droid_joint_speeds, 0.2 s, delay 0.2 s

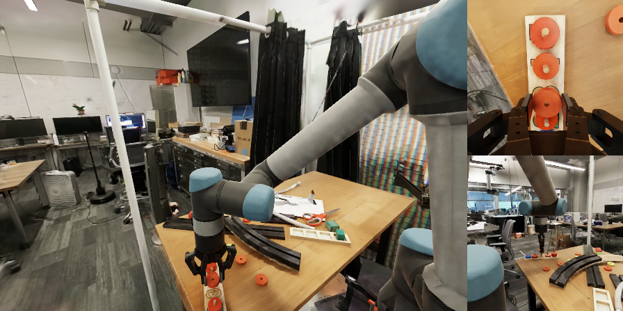R joints -156 -77 120 -132 -90 55, 383 320 65, 0 0 -100, -51 -86 1, 34. Camera 29 543 512, 73 -64 -25, -67 -75 -3

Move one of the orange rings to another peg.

[0.00, 0.02, 0.02, -0.04, 0.00, 0.00, 0.77]
